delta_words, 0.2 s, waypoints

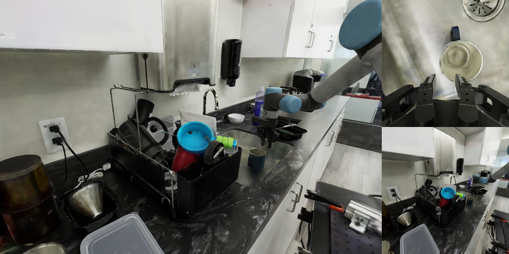R 410 430 911, 1 100 -1, -45 1 89, 32. Camera 588, 0 34 94, 100 0 0

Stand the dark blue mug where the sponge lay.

R left 8 down 16 near 20 tipaway 1 tipleft 1 close 1
